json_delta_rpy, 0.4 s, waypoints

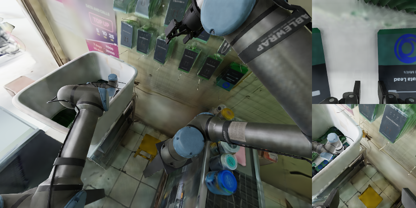R 370 -353 435, 48 3 -88, 2 -100 -2, 88. L 725 -106 -354, 0 -1 -100, 69 -73 1, 28. Camera -59 -40 663, 49 -36 -80, -37 -91 19

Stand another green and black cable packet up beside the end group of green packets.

{"left": {"position": {"x": -3.3, "y": 6.8, "z": 3.3}, "rotation": {"roll": 0.0, "pitch": -0.1, "yaw": 0.3}}}
